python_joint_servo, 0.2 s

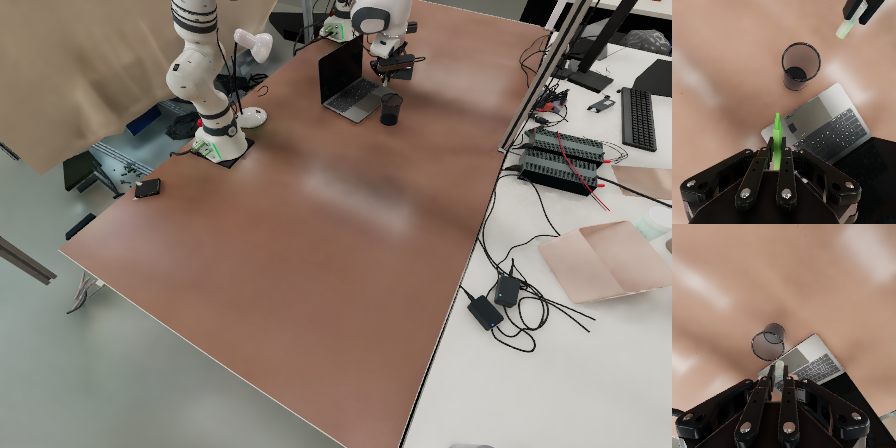R joints 16 20 24 -108 10 130 83, 476 -85 208, -11 26 -96, -78 -62 -7, 16. L joints -24 12 -20 -128 2 151 -1, 421 107 158, 9 -19 -98, -71 -70 7, 14. Camera 849 -1167 878, -28 49 -83, 88 47 -2
right.servo_j([0.272, 0.351, 0.413, -1.878, 0.181, 2.261, 1.445])
right.gripper.move(0.016)
left.servo_j([-0.423, 0.216, -0.354, -2.239, 0.041, 2.629, -0.013])
left.gripper.move(0.014)

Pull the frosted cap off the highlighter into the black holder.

right.servo_j([0.384, 0.474, 0.363, -1.730, -0.021, 2.206, 1.513])
right.gripper.move(0.000)
left.servo_j([-0.436, 0.184, -0.307, -2.228, 0.074, 2.485, -0.178])
left.gripper.move(0.000)
